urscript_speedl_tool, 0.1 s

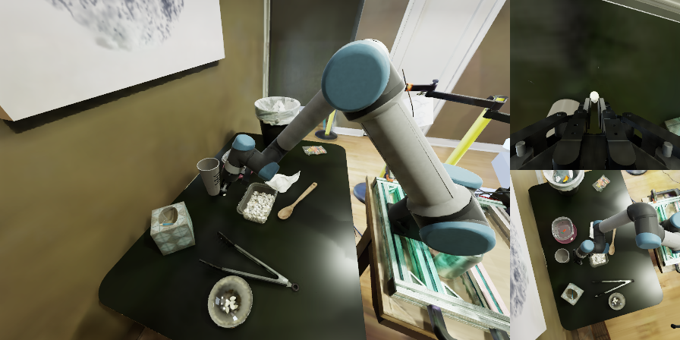R -164 587 609, -41 91 6, -13 0 -99, 10. Camera 643, -1 61 79, 100 2 0

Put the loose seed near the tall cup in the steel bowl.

speedl(in_tool([-0.003, -0.004, -0.024, 0.00, 0.00, 0.00]), a=5)
rq_move(255)
